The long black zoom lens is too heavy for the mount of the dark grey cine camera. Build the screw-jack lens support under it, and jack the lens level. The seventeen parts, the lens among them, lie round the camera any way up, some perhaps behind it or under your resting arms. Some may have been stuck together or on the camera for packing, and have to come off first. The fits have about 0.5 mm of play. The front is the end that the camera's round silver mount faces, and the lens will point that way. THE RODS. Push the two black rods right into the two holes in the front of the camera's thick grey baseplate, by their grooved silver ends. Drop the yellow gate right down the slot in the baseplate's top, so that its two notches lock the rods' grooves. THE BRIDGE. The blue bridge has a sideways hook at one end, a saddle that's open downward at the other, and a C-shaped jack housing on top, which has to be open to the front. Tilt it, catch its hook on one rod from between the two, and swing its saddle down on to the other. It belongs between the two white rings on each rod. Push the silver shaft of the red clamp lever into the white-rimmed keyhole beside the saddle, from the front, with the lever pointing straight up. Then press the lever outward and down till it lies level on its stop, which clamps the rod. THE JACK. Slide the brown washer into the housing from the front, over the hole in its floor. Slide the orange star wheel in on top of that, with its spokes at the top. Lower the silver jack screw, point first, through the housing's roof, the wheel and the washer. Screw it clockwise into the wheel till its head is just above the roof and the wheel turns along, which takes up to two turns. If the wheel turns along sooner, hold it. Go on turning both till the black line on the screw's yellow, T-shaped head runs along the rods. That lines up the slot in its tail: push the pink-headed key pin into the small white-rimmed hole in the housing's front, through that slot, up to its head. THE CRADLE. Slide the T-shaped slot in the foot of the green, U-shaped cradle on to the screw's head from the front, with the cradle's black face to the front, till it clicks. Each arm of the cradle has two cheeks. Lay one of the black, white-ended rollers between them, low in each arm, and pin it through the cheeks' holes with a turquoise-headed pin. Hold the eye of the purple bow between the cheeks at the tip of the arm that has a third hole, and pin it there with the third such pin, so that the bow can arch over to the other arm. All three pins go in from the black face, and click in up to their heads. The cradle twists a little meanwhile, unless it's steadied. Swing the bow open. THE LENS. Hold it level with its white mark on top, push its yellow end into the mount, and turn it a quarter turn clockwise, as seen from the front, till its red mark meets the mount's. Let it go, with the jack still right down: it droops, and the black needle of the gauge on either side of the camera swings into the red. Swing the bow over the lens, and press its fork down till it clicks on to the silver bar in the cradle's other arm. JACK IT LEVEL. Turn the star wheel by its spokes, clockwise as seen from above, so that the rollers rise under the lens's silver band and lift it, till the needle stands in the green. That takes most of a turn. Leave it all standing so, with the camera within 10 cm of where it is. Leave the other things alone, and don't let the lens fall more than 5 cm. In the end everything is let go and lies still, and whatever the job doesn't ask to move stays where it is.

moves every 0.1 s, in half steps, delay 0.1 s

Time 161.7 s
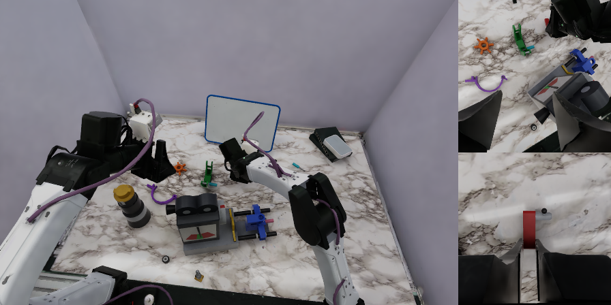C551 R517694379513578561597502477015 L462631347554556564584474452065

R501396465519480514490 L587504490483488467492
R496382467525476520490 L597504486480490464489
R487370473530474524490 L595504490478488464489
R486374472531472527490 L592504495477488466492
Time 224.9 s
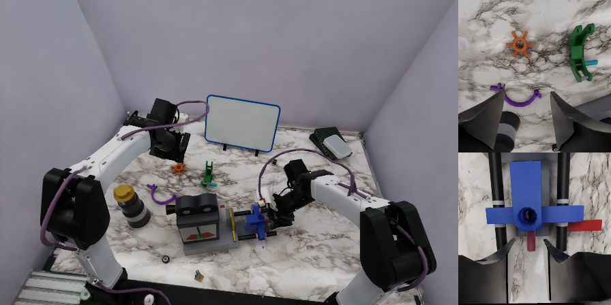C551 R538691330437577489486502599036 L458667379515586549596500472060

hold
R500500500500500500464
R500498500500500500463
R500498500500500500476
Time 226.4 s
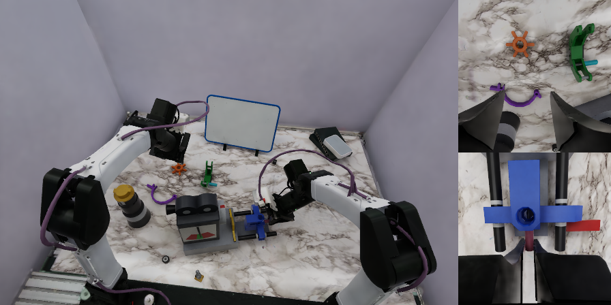C551 R538691330437577490486501599010 L458667379515586549596500472060

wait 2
R506500500
R512500502499500497491
R512500502
R516502501499500496491
R521504500500500494491
R523504501500500494491
R527504500498500493491
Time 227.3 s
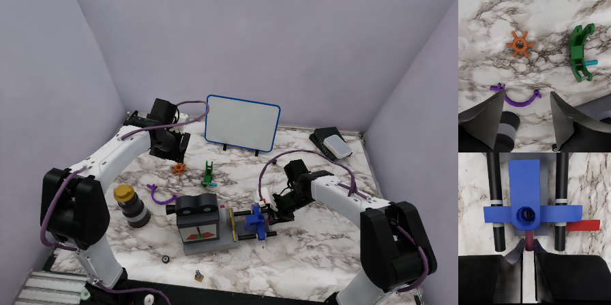C551 R539691330437577490485501599010 L458667379515586549596500472060

R533504502498502493491
R531504501498502493491
R531502501497500495491
R531502501
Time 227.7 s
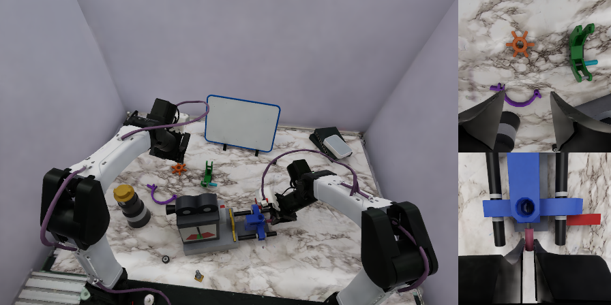C551 R541691330437577490486501599010 L458667379515586549596500472060

R529500501499498497491
R529500503
R527498502498496499491
R523498501
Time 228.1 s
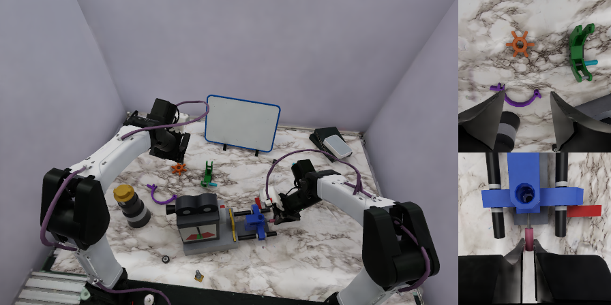C551 R544691331437577491487501599010 L458667379515586549596500472060

R523498501
R523498501
R518498502
R520496502
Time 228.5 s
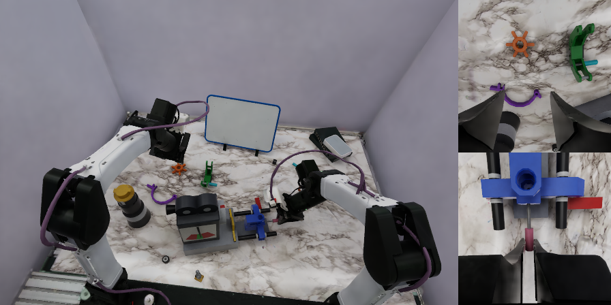C551 R547691330437577490486501599010 L458667379515586549596500472060

R518496508
R517496514
R511496518
R507494519
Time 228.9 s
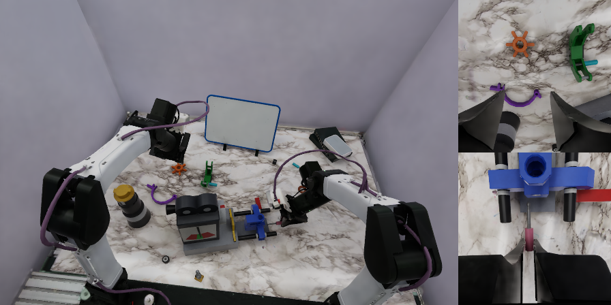C551 R549692329437577488486503599010 L458667379515586549596500472060

R504494520
R504492520
R504492522
R502494520
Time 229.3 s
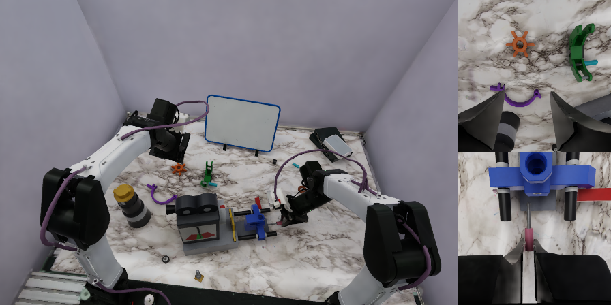C551 R549691330437577488485503599010 L458667379515586549596500472060

R501496511
hold
hold
hold
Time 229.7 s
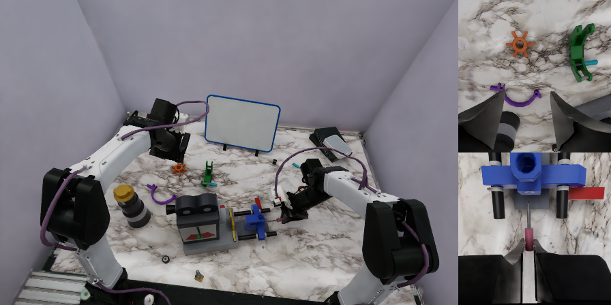C551 R550691331437577489485502599010 L458667379515586549596500472060

hold
hold
R530496505500512500491
R556490507500524500491
R563490507500526500491
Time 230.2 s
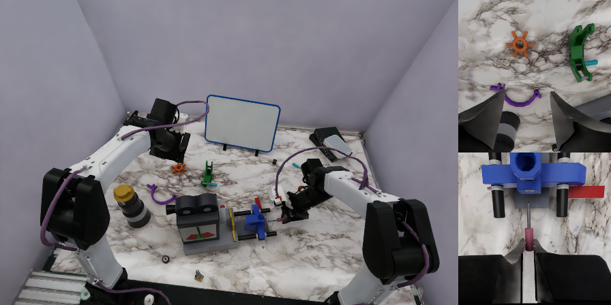C551 R553691332437577491489502599010 L458667379515586549596500472060

R558490510502528501491
R542492507502526501491
R534494506502524501491
R520494504502518501491
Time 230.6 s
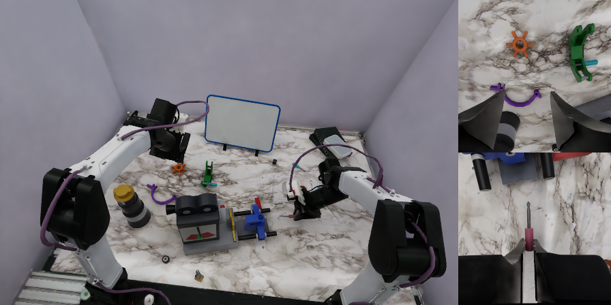C551 R562691335436577499503503600010 L458667379515586549596500472060

R512502508502518501491
R503506511504516499491
R500510515504516499491
R500512515504516501491
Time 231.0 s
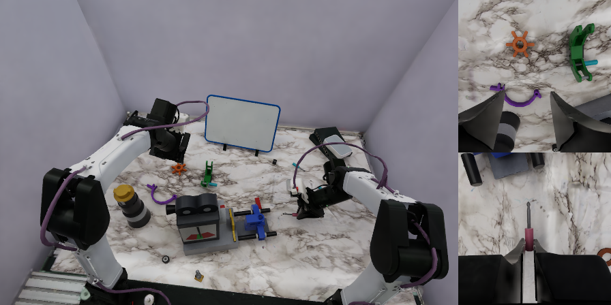C551 R564691336437577503510504599010 L458667379515586549596500472060

R501512517504516501491
R502514515502516501491
R502516515502516501491
R500516508500514500491
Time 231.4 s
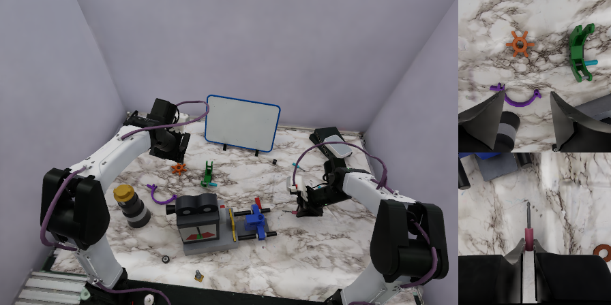C551 R564692339437577508515502599010 L458667379515586549596500472060

R499516504500510500491
R500514500500508500491
R499512497
R499512496
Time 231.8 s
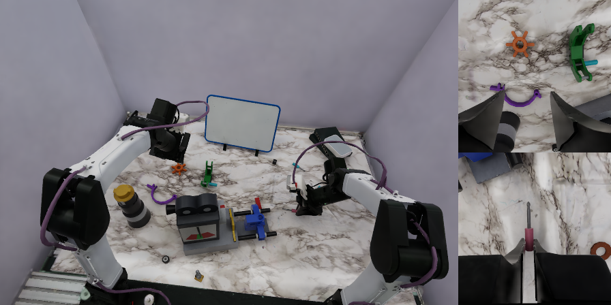C551 R564692340437577510518502598010 L458667379515586549596500472060

R499512496
R499508496
hold
hold
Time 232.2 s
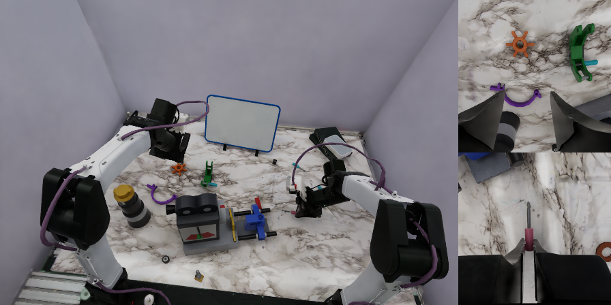C551 R564694339437577510520503598010 L458667379515586549596500472060

R499496502
R499496502
R500496500
R500496500
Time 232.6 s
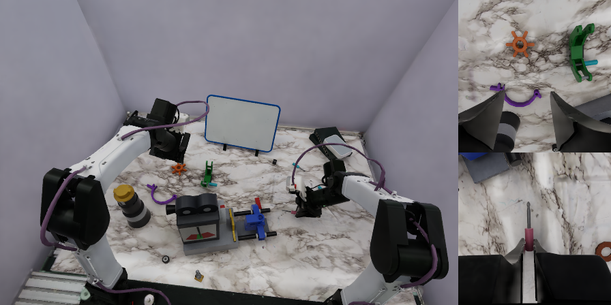C551 R564694340437577511520502598010 L458667379515586549596500472060

R498496499
hold
hold
hold
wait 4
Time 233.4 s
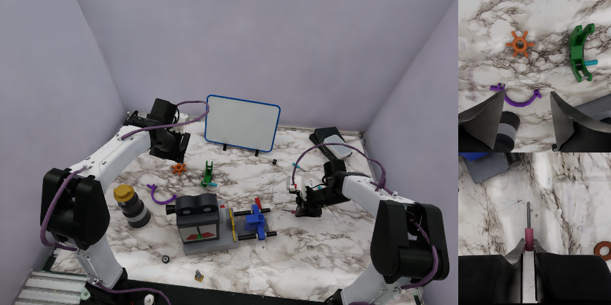C551 R564694340438577512520502598010 L458667379515586549596500472060

hold
R501510498
R501520498
R503526499
R501528503
R502528507
R502532507
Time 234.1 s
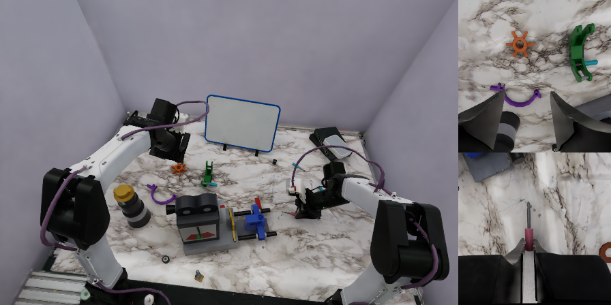C551 R564696339438577512520502598010 L458667379515586549596500472060

R500534506
R501538504
R501534503
R501528503
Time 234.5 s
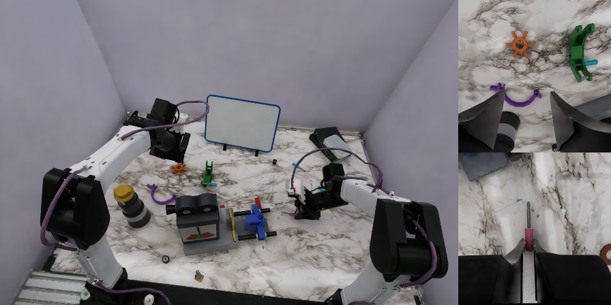C551 R564698339438577512520501598010 L458667379515586549596500472060

R501522503
R501520503
R500520500
R500518500
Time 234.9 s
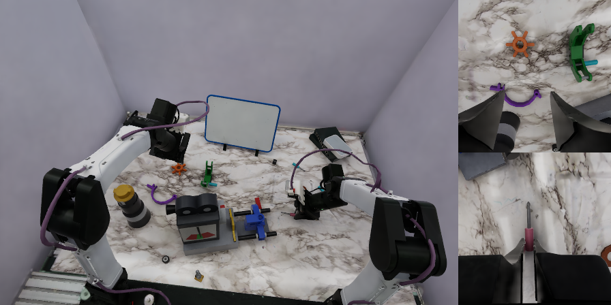C551 R564700339438577512520501598010 L458667379515586549596500472060

R500510500
hold
hold
hold
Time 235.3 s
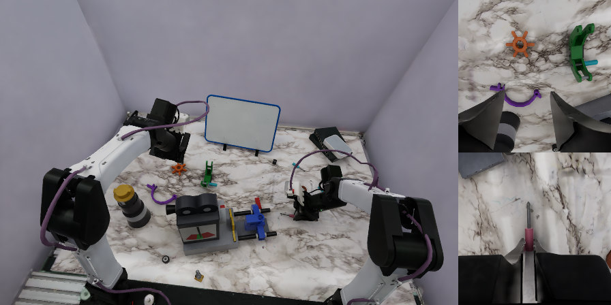C551 R564701339437577511520502598010 L458667379515586549596500472060

R502500501500498500517
R502500501500498500517
R500500500500498500515
hold
hold
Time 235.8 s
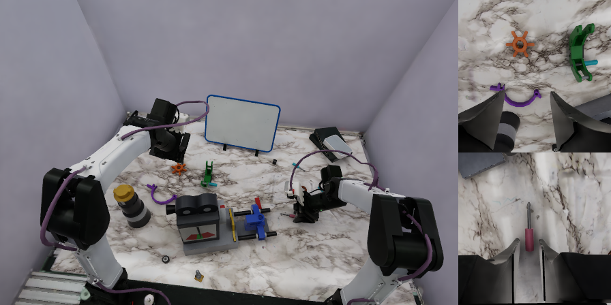C551 R564701339437577511520502598026 L458667379515586549596500472060

hold
hold
R509480499
R515462498
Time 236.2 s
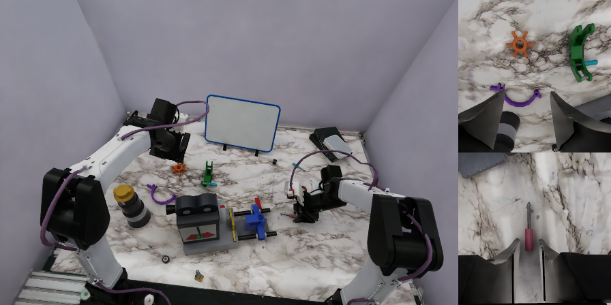C551 R564701339437577511519502598026 L458667379515586549596500472060

R527442508500504500500
R530424518502508501500
R535430542502518501513
R535442561502526501513
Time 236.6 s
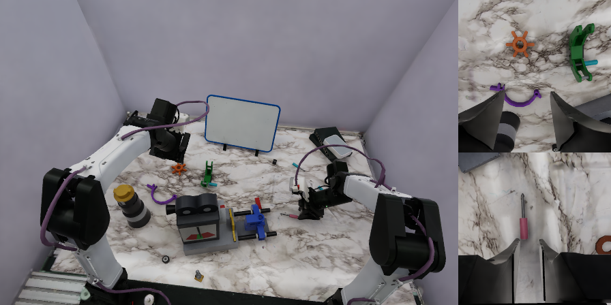C551 R569695342438577513523502597029 L458667379515586549596500472060

R525458554502524501510
R525476560499530502511
R524488558496532501511
R527488567497532501508
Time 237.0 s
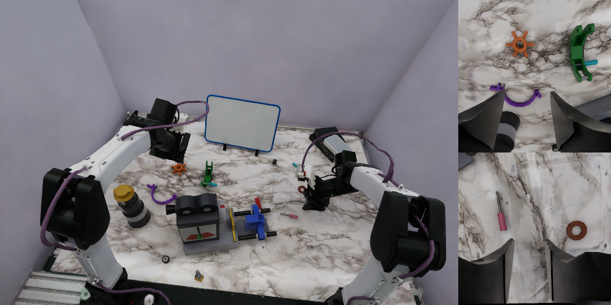C551 R573692350440578519534502594048 L458667379515586549596500472060

R521482559502526501500
R519480554506524500511
R515482547506520500511
R516482549506520500508
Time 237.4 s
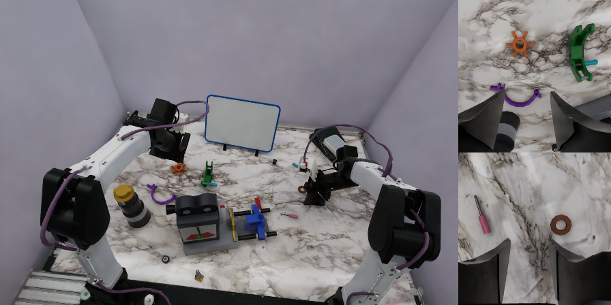C551 R576692356443578525543503590059 L458667379515586549596500472060

R515482551506518500500
R515482547506516500500
R512480542506514500500
R511480539506514500500
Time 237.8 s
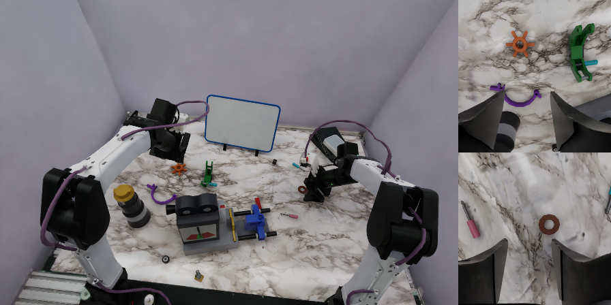C551 R577692361445578528549503587060 L458667379515586549596500472060

R511480537506514500500
R511480537508514500500
R511482533508510500500
R508482528508508500500
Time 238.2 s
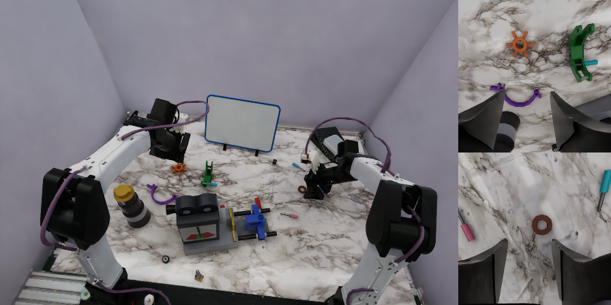C551 R578692363446579530552503585060 L458667379515586549596500472060

R505480525508506500500
R504480522508506500500
R504480522508504500500
R504480522508504500500
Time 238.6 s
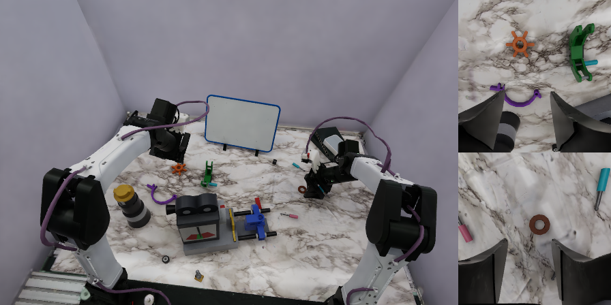C551 R579692363446578531553503585060 L458667379515586549596500472060

R502482520506504500500
R502486513
R500492506
R499496502
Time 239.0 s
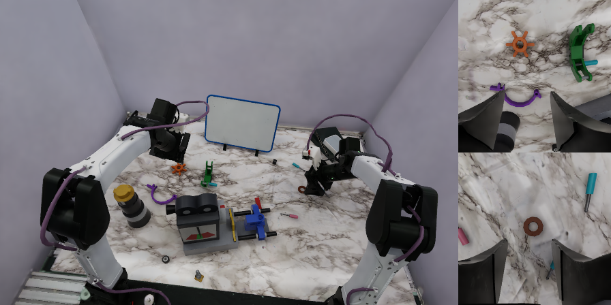C551 R579690366447578534555501584060 L458667379515586549596500472060

hold
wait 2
R494516505
R493530510
R491534510
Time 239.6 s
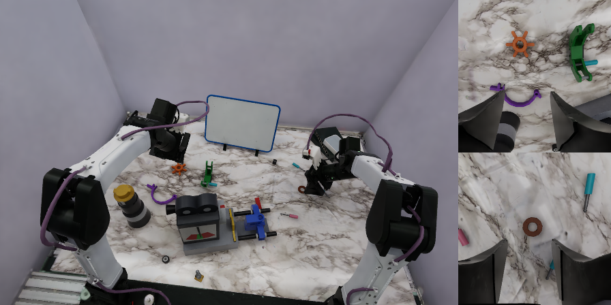C551 R579690367447577535555500583060 L458667379515586549596500472060

R490544505
R489548501
R487548496
R484546491
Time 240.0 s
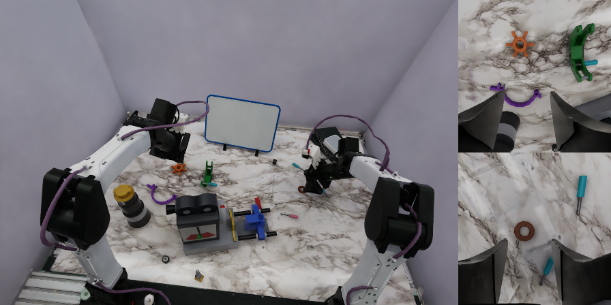C551 R580693370448577537556498583060 L458667379515586549596500472060

R483546486494496500500
R481544486493496502500
R481546486493498502500
R482548484493498502500
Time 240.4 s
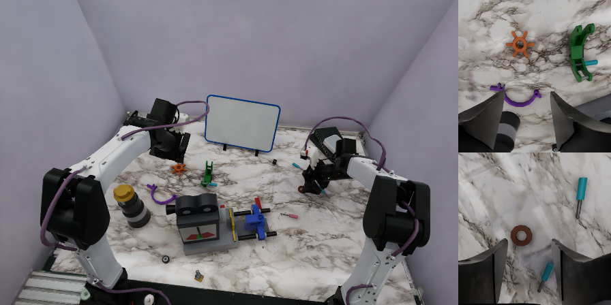C551 R579695371448576538556497583060 L458667379515586549596500472060

R483544482491498501500
R485536483491498501500
R485530483491498501500
R487528481494498500500
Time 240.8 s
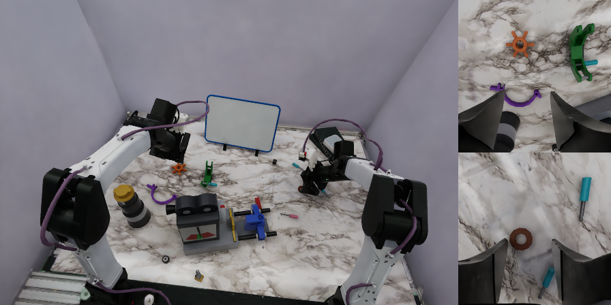C551 R579698371447576538556498583060 L458667379515586549596500472060

R487526481494496500500
R487528481494496500500
R489524482491496501500
R492518487494498500500
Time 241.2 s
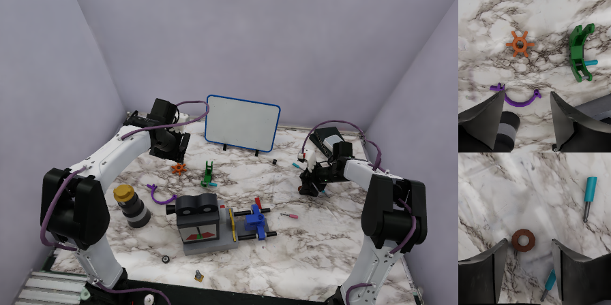C551 R577700370447577536555499583060 L458667379515586549596500472060

R499510491
R500502494
hold
hold
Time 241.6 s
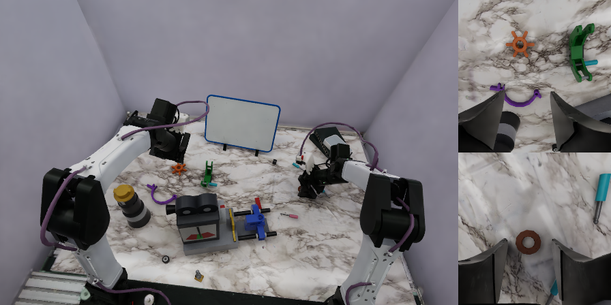C551 R577701369447577534555501583060 L458667379515586549596500472060

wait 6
R501498498500500500461
R500498500500500500461
R501498498500500500471
R501498498500500500488
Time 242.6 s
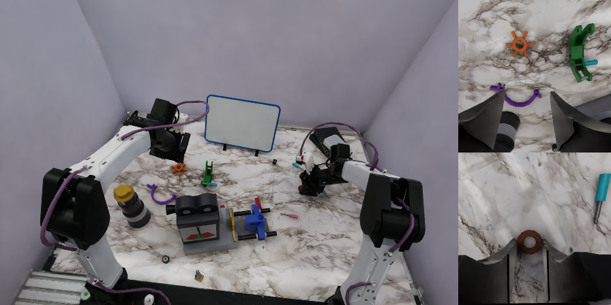C551 R577701369447577534555501583034 L458667379515586549596500472060

R501498498500500500488
R501498498500500500487
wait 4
R499472497
R497446495
R490428486500492500490
R481412486504488499490
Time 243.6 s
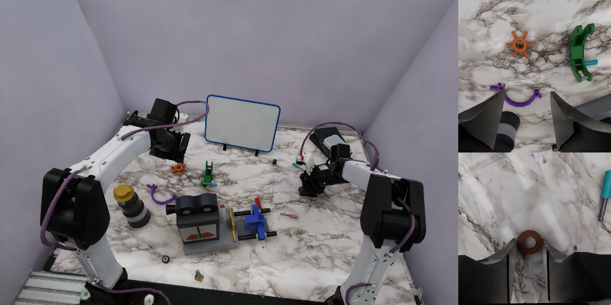C551 R576699366447579531555504583034 L458667379515586549596500472060

R467414479507476498490
R451422468509468499490
R439440454506460500490
R434452444506458502490
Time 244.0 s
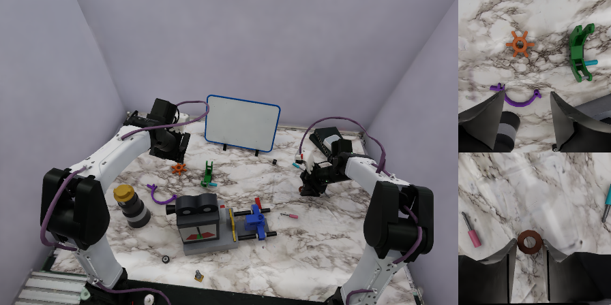C551 R571690360445579526545502589034 L458667379515586549596500472060

R444466451503464503490
R441474442503462505490
R438476437502460507490
R443480442502464507490
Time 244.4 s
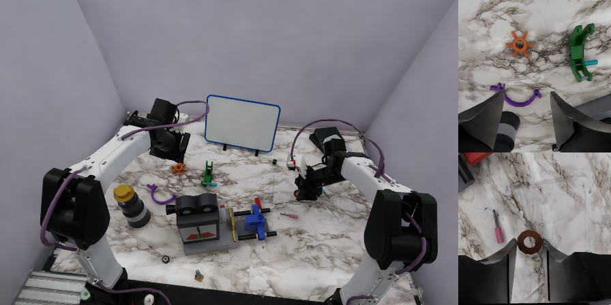C551 R565686352443580516528501596034 L458667379515586549596500472060

R435474440501462509490
R433472439503462509490
R440476445501466511490
R438484438501464511490
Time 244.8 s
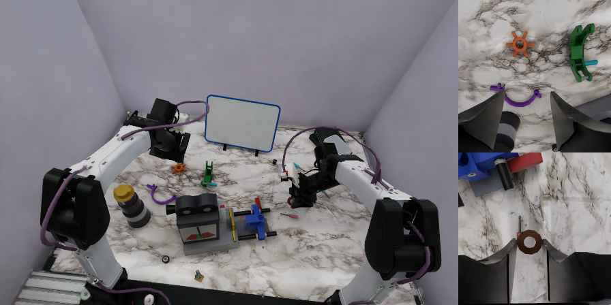C551 R556684343441580506510501599034 L458667379515586549596500472060

R440492444501466511490
R442500444499468510490
R454498460499476510490
R460498475500482513490
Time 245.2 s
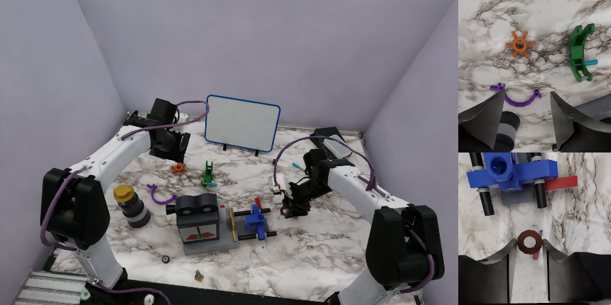C551 R550685335440580495494501600034 L458667379515586549596500472060

R464500480501488511490
R462502482501488511490
R461502486503490511490
R464498495505492512490
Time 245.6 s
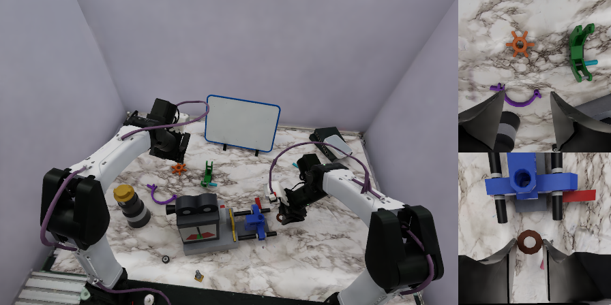C551 R547687331441580490489504599034 L458667379515586549596500472060

R466494502505496512490
R465490506505496512490
R462488507505498512490
R462488507503500511490
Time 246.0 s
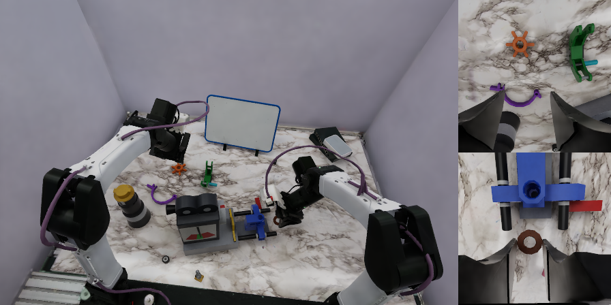C551 R544687329441580489485503599034 L458667379515586549596500472060

R467488506503502511490
R474488509503502511490
R479488508503502511490
R481488509501502511490
